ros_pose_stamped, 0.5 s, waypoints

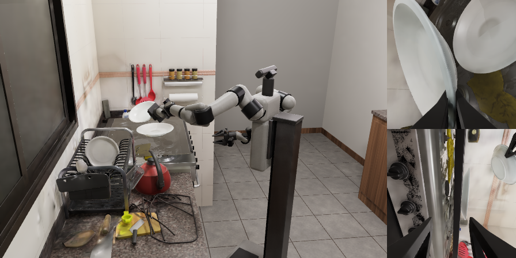R 370 -20 74, 76 63 -15, 10 11 99, 40. L 633 244 239, 80 -35 -48, -59 -33 -74, 6. Base. Camera -732 1658 870, 57 -75 -34, -80 -60 0
right_pose: {position: {x: 0.3701, y: -0.0199, z: 0.0742}, orientation: {x: 0.315, y: 0.688, z: 0.590, w: 0.282}}
right_gripper: {position: 0.0399}
left_pose: {position: {x: 0.6329, y: 0.2439, z: 0.2393}, orientation: {x: -0.654, y: 0.560, z: -0.486, w: 0.150}}
left_gripper: {position: 0.0063}
base: {forward: 0.0000, left: 0.0000, turn_left: 0.000}

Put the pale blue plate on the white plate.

right_pose: {position: {x: 0.3699, y: -0.0198, z: 0.0740}, orientation: {x: 0.315, y: 0.689, z: 0.589, w: 0.281}}
right_gripper: {position: 0.0395}
left_pose: {position: {x: 0.6688, y: 0.1557, z: 0.1538}, orientation: {x: -0.508, y: 0.742, z: -0.386, w: 0.205}}
left_gripper: {position: 0.0000}
